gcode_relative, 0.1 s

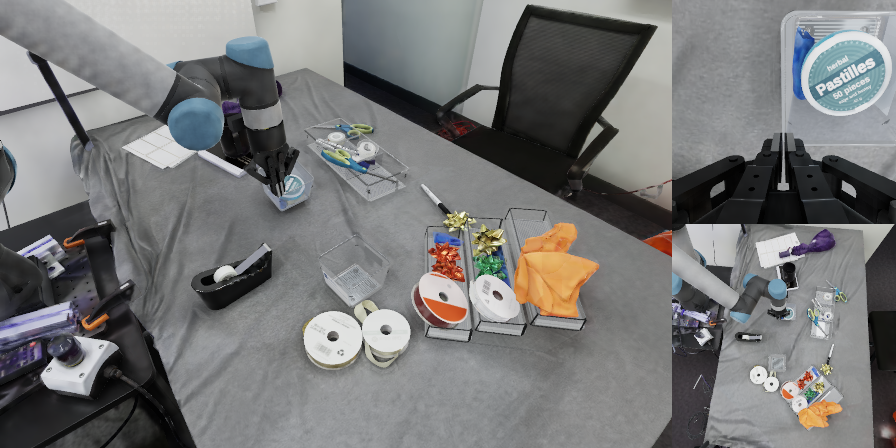R 549 -80 96, -1 -8 -100, 100 5 -1, 3. Camera 286 -715 599, 40 62 -68, 82 -57 -4

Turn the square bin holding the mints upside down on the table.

G91 G1 X0.0 Y0.0 Z0.0 A0.0 B0.0 C0.0 S0.1
